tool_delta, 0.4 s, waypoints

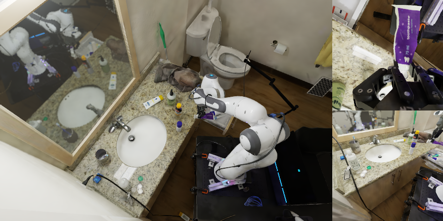R 218 1334 653, -11 95 -28, 9 -27 -96, 26. Camera 1484, -1 89 46, 100 1 0

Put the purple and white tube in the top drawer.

R632412557516509477474
